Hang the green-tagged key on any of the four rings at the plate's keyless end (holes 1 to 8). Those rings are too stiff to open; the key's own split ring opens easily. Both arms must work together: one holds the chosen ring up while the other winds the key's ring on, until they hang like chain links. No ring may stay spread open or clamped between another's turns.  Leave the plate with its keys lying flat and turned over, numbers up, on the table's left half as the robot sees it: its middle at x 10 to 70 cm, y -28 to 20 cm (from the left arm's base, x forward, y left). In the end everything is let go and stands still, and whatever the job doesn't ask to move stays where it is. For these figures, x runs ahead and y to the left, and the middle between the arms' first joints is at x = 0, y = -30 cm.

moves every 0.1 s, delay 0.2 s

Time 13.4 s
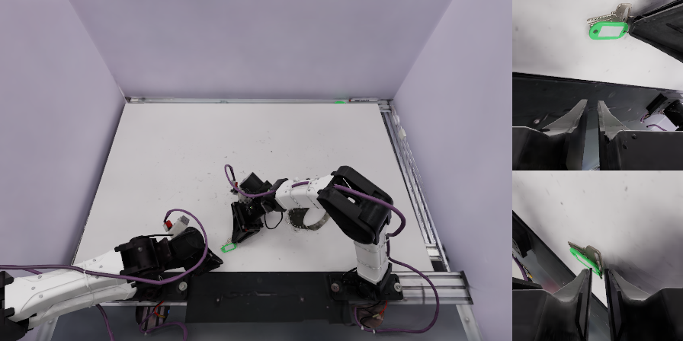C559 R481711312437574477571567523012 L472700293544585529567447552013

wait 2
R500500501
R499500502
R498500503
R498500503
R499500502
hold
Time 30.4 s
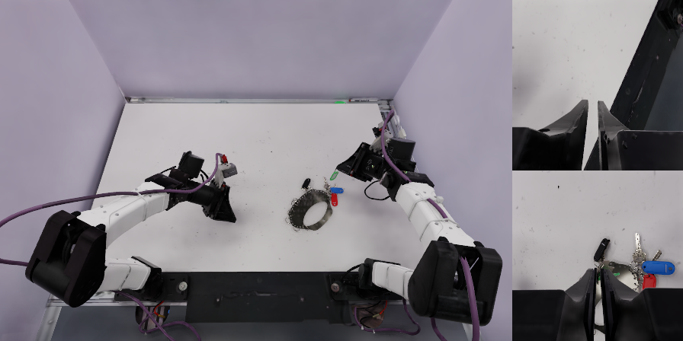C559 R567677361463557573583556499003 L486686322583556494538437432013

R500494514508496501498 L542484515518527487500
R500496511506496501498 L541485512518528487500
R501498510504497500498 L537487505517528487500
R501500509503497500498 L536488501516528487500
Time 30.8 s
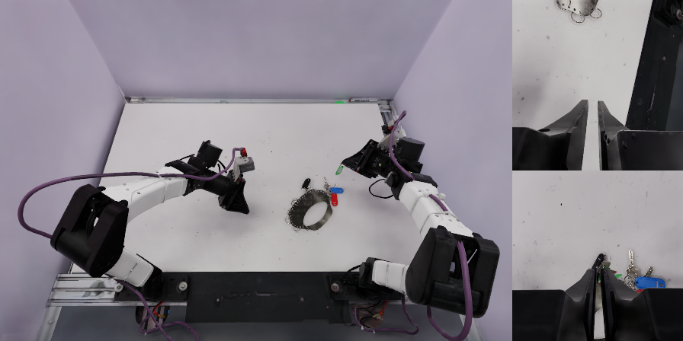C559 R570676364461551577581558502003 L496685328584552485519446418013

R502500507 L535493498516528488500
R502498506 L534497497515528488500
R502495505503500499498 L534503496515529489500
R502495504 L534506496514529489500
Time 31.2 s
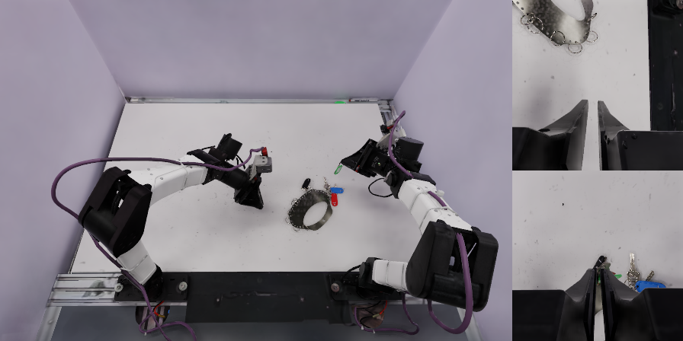C559 R570677365459550576581559505003 L507685330582550473495459409013

R501496502 L534510495514528489500
R501497501 L534513494513528489500
R501498501 L532514493512527489500
R501498501 L529512493510524489500
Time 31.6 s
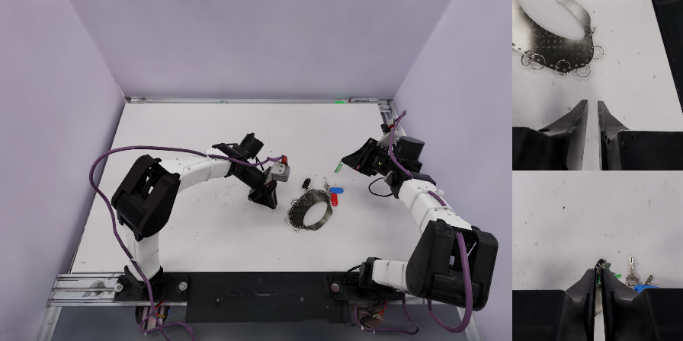C559 R570676366459548577581558506003 L517691331576552461470474408013

R501498501 L524509492508521490500
R501498501 L514501491504515491500
L513497493503513492500
L511497493501511492500
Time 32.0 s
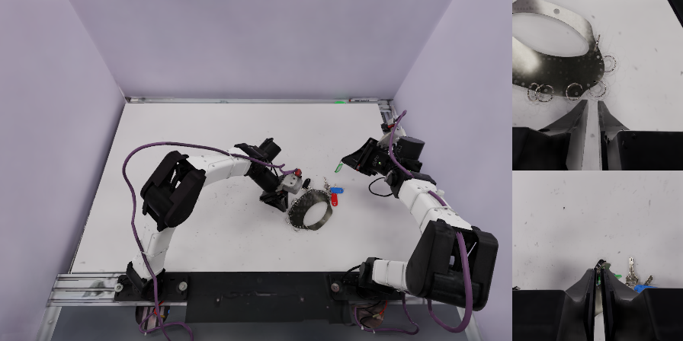C559 R570676366459548577581558507003 L526698331569554451450487414013

L513497494501510493500
L512499492500510494500
L511499491499509494500
L510496493499507494500
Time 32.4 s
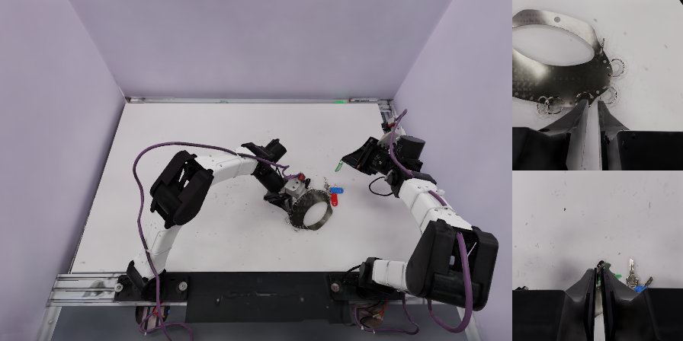C559 R570676367459548578581558507003 L529700332566554449443493418013

L509496493499507495500
L509496493499507495500
L509496494499506495500
L506496493497505496500
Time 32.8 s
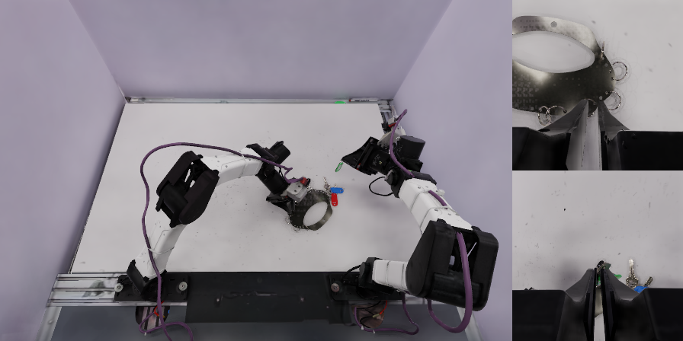C559 R570676367459548578581558507003 L531702331564555446438496422013

L503495493497504497500
L503493494496503497500
L503492494496502497500
L503492494496502497500
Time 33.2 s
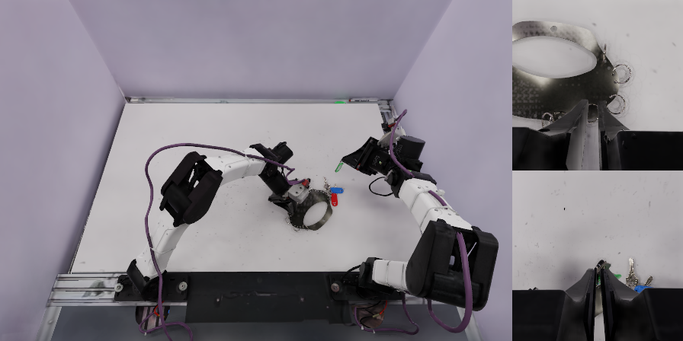C559 R570676366459548577581558507003 L532703331563555445435498424013

L503493494496502497500
L503493494496502497500
L503494495497501497500
L502496496497501498500
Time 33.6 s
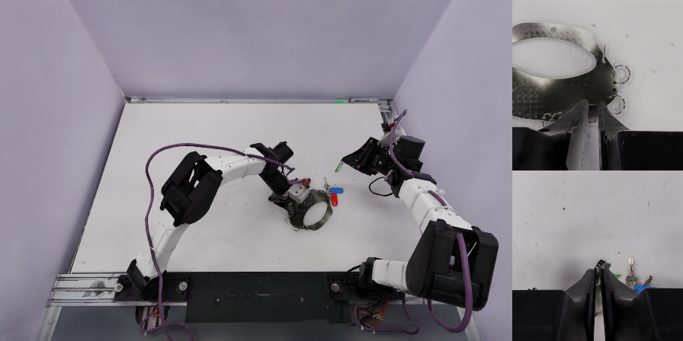C559 R570676366459548577581558506003 L532702331563554444435498424013

L501497497
hold
hold
hold
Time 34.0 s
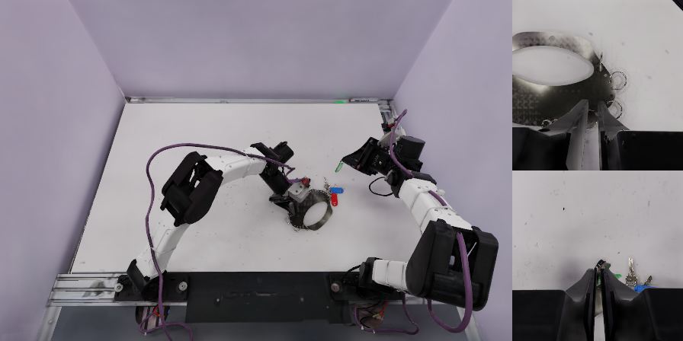C559 R570676366459548577581558506003 L533701330563551442434497425013

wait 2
L503504497501501500500
L507507492501503500500
L509510489501504500500
L510511488501505500500
L509509491502504499500
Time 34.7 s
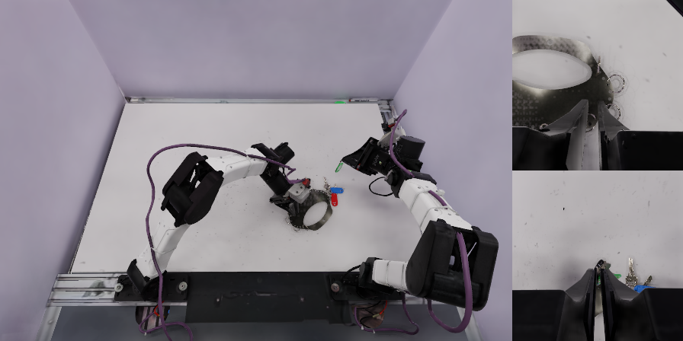C559 R570676366459548577581558506003 L533702328563551441433496426013

L506505497502502499500
L505503499502501498500
L505504499502501499500
L506506498502502499500
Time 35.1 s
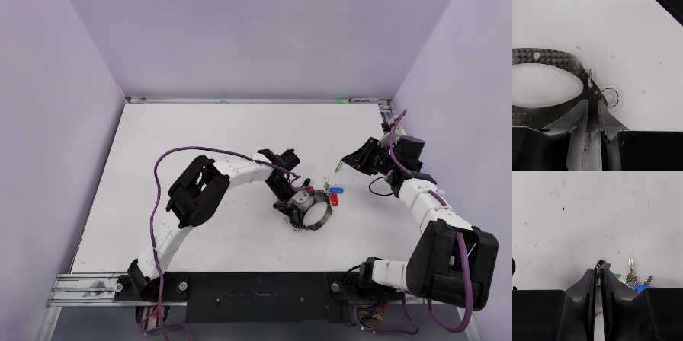C559 R570676366459548577581558506003 L535704324560551438430496429013

L506506497
L506506498
L505504499502501499500
L504502501
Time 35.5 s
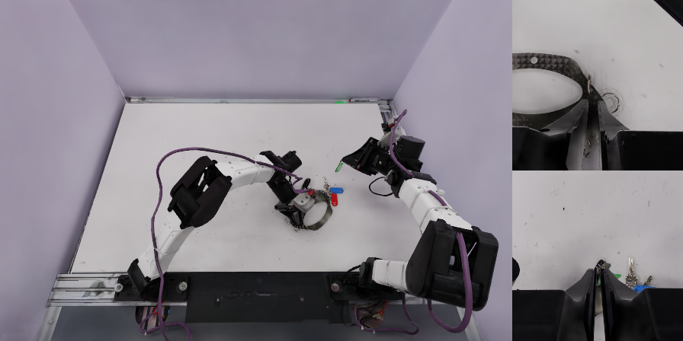C559 R570676366459548577581558506003 L536705323559551437429496430013

L503502503
L502502503
L502502503
L502502503
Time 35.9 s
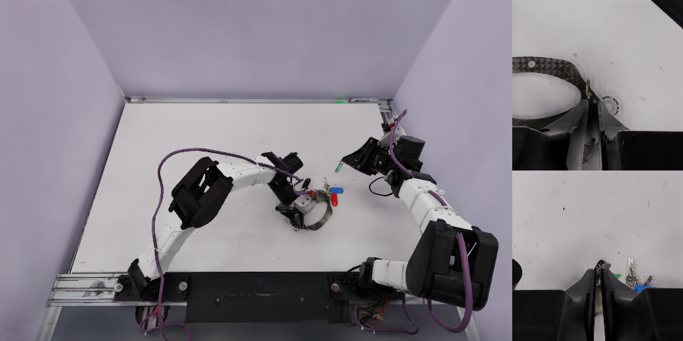C559 R570676366459548577581558506003 L537706322558551437428496431013

L502502503
L501502502
L500502501
hold
hold
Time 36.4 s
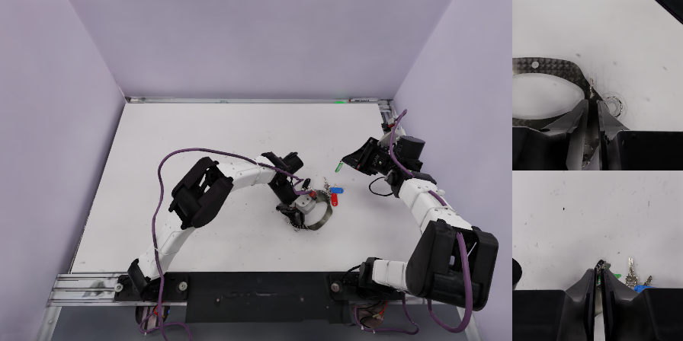C559 R570676366459548577581558506003 L538706322559551437428498431013

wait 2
L500503499
L501504498
L503506497
L503507496
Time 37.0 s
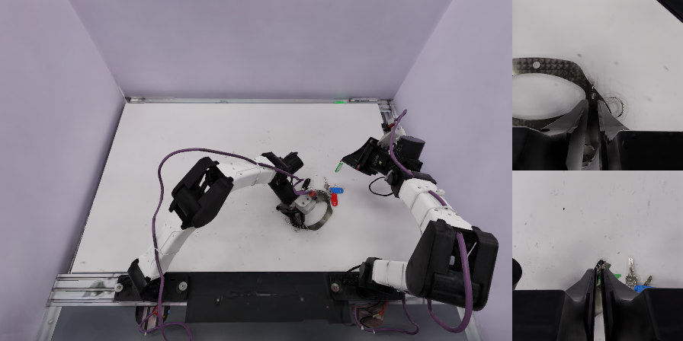C559 R570676366459548577581558506003 L538706323559551437428498431013

L503508496
L502509495
L501509496
L500509497
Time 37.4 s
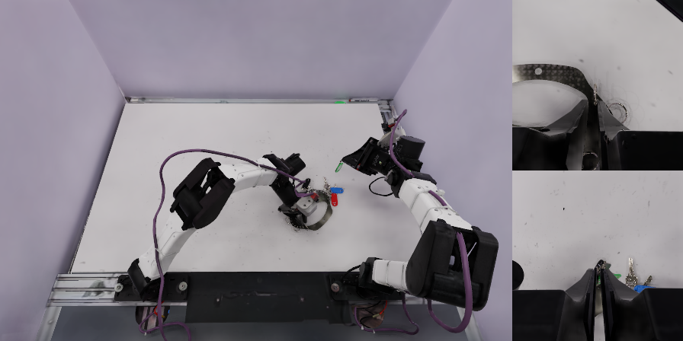C559 R570676366459548577581558506003 L540706322559551437427500432013

L498509497499499503500
L496508498498499503500
L495507498498499503500
L495507498499499503500
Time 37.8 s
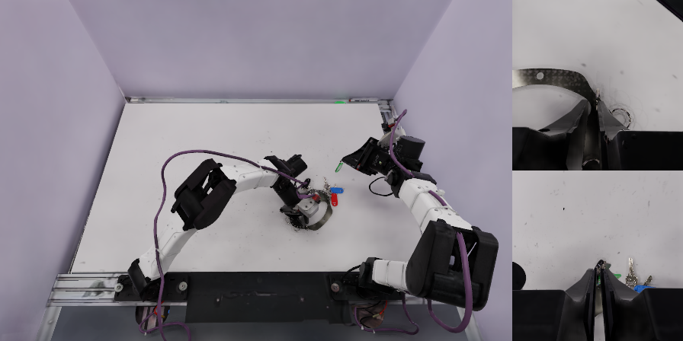C559 R570676366459548577581558506003 L541707321560550437427501432013

L495506498499499503500
L496506498499499503500
L497504499499499503500
L498502500
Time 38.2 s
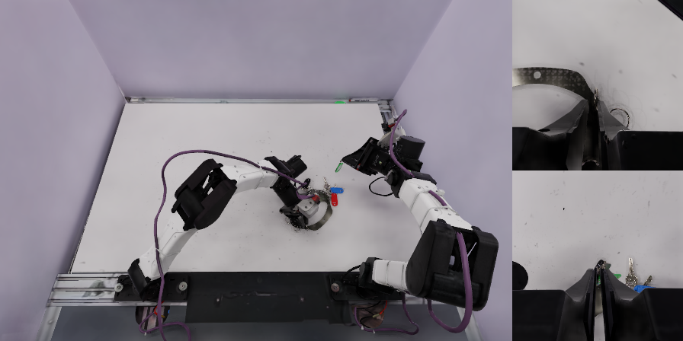C559 R570676366459548577581558506003 L540708321559551437427500432013

L498502500
hold
hold
hold
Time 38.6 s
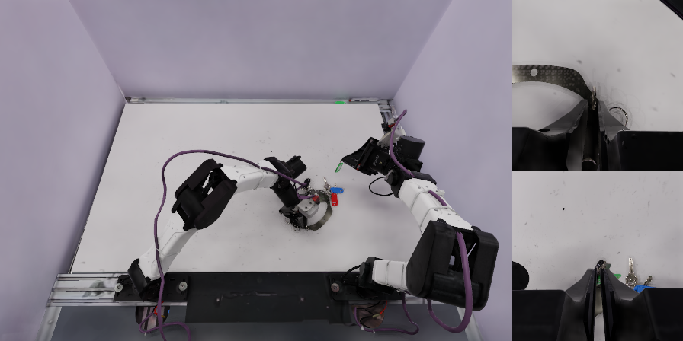C559 R570676366459548577581558506003 L540708321559551437428499431013

L499500499500500500488
L500500499500500500488
L500500499500500500493
hold
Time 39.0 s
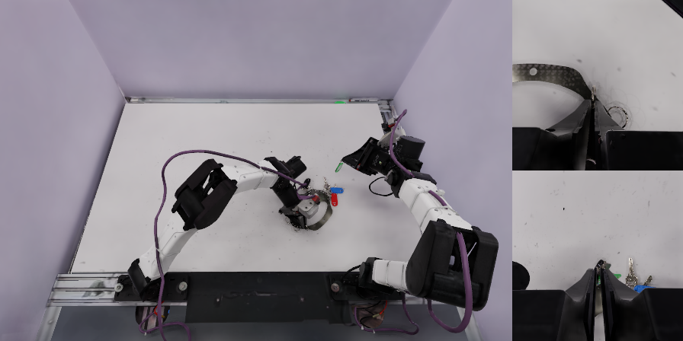C559 R570676366459548577581558506003 L540709321559552438428499431005

hold
hold
hold
hold
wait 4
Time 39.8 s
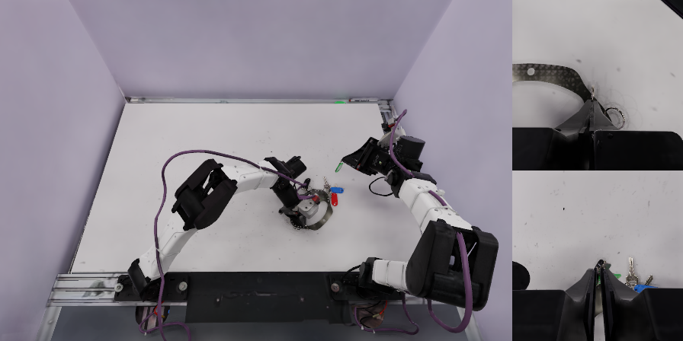C559 R570676366459548577581558506003 L540709321559551437428498431002

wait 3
L500495501
L500490502
L501485503
L502480504
L504467509499499498500
L507454515498497496500
L510441521498496493500
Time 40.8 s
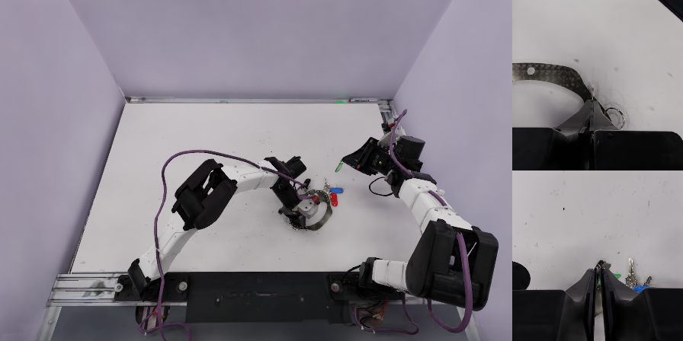C559 R570676366459548577581558506003 L539709320558552437428496431002

L510435524497495491500
L507430524495494490500
L504426524494493488500
L500423521493492486500
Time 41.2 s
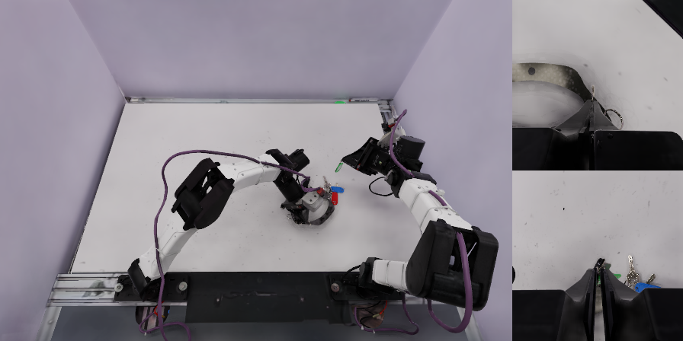C559 R570676366459548577581558506003 L541701323559552438430495429002

L498418518493491484500
L500427513495493484500
L494429510495493484500
L490434509494493483500
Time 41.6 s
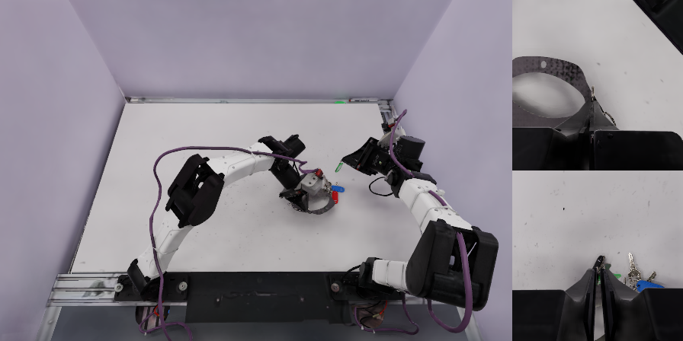C559 R570676366459548577581558506003 L540690329565547441436493423002

L481437509493492483500
L477433511494491481500
L471434510496489481500
L468438507498487481500
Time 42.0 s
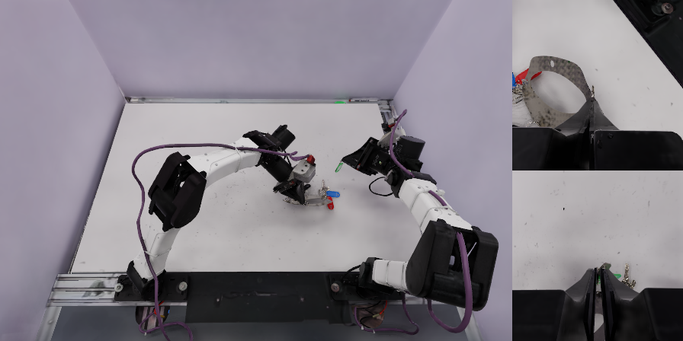C559 R570676366459548577581558506003 L535680330573541445444490418002

L466445505501487483500
L465449506503486484500
L465453508505487485500
L463459508505487486500
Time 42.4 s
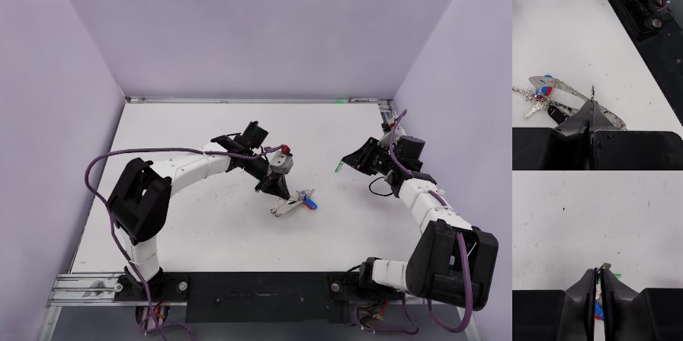C559 R570676366459548577581558506003 L522671330583533456457489410002

L462463508506488488500
L461466508506488489500
L461468507507488490500
L459471506507487490500
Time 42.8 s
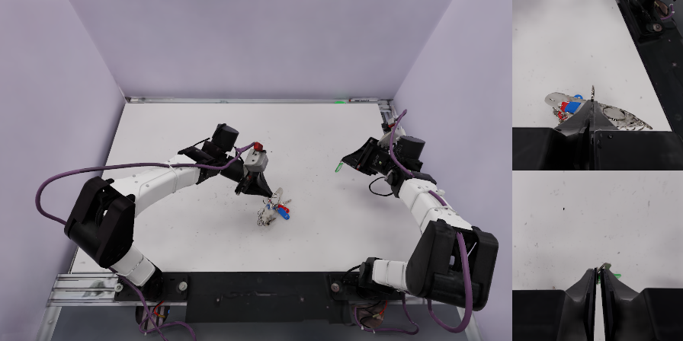C559 R570676366459548577581558506003 L510667330591529470471489405002

R490501493502501500498 L459474505507487492500
R480502487504502499498 L458477505508487494500
R471503481505504499498 L459479504508487496500
R466504479506504499498 L457485502507487498500
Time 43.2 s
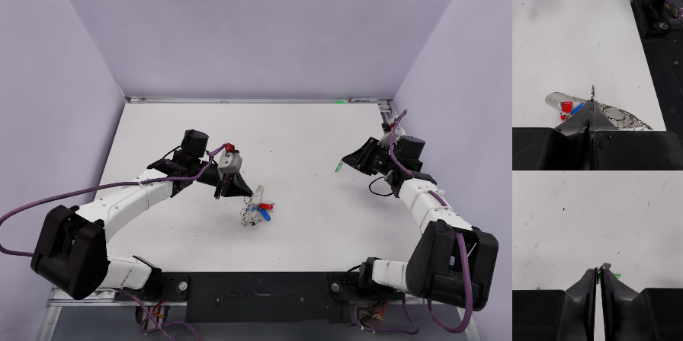C559 R570676366460548578581558506003 L496664330595527484486491401002

R468504482506506499498 L456491500505487499500
R472505485506508499498 L456496499505487500500
R473506485506509499498 L458503498505488502500
R475506485506510499498 L460508497505490503500
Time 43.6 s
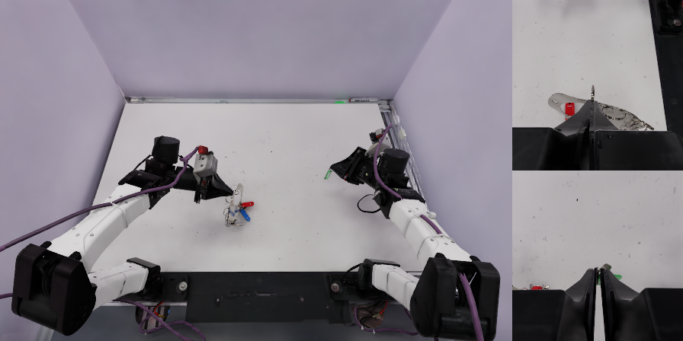C559 R559676359461544581582556509003 L482663330596527500502493400002

R476506486507510499498 L477513499505494505500
R478506486507511499498 L493518501504496506500
R478506487507512499498 L516515505504499505500
R479505487507513499498 L530509511505499504500
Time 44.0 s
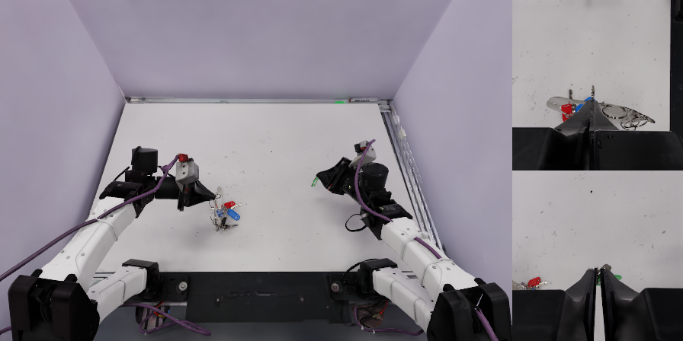C559 R548677352463540584583554511003 L472667329594531512515493401002

R480504488507513499498 L538505519507498502500
R482505488507514499498 L540504525507496501500
R488504491507514499498 L537505527506494499500
R493505494506513500498 L532505526506493499500
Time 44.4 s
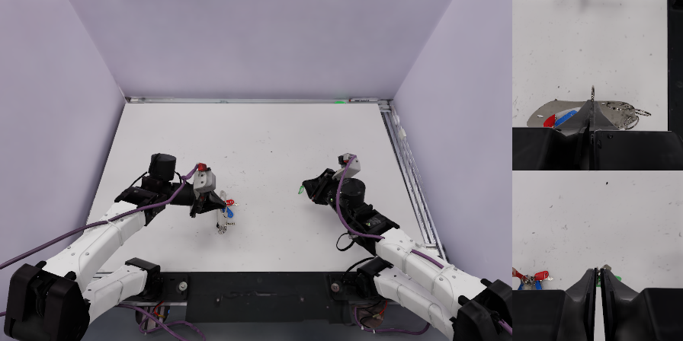C559 R537678346466536587584552512003 L480674326593537507510493401002

R498505497505513500498 L526502525507493498500
R504505500504511500498 L518494523508494497500
R505505501503509499498 L516491522508496496500
R505506501502507499498 L515490520508497495500
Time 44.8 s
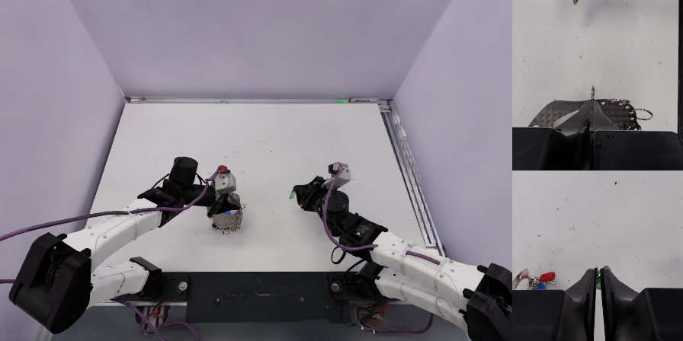C559 R531678343471531591585551510003 L489681328591541508512492401002

R504507500501505499498 L516492517508498495500
R503508499500504499498 L516492515508499495500
R502508498500503499498 L515490515508499495500
R502508497500503499498 L514488515508499495500
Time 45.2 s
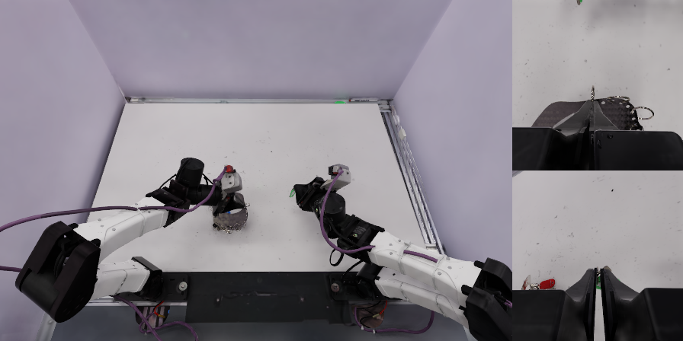C559 R531677343475529592585551507003 L492683330591541510515492401002

R502508497500503498498 L514488515507499495500
R502509498500503498498 L514488514507499495500
R503509498500503498498 L512487514507499495500
R503509499 L509485513507499495500
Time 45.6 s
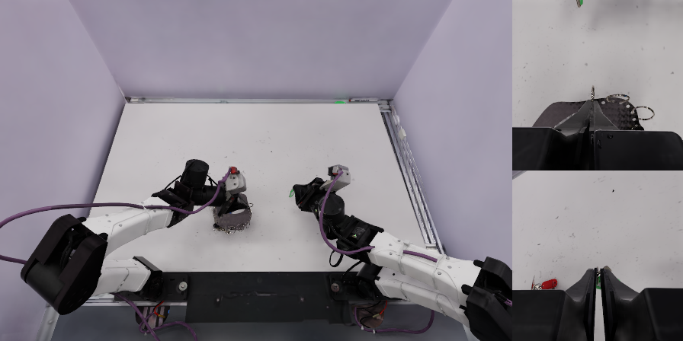C559 R531677343476528593585552507003 L494685330591541511515493401002

R503508499 L507484513508499495500
R503507499 L507484512507500495500
R502505499 L507484512507500495500
R501502499 L507484511507500495500
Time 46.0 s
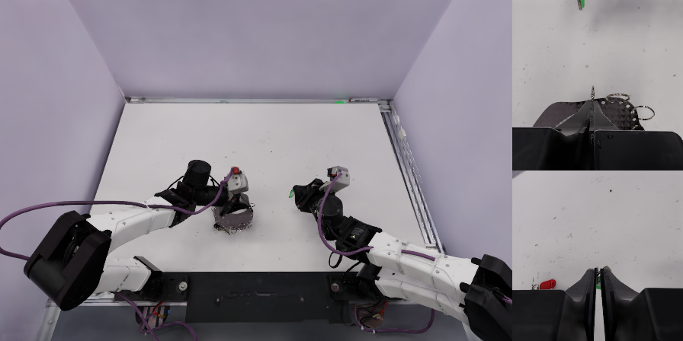C559 R531678343477529593586551505003 L495685330591541511516493401002

L506485511507500495500
L505486509505500496500
L504490507504500497500
L502493505
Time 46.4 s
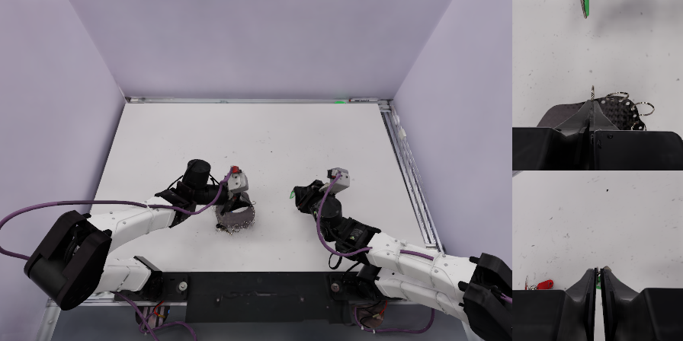C559 R531679343479528593586550504003 L496684332592538513516496401002

L502494504
L501495503
L501496502
L500497501
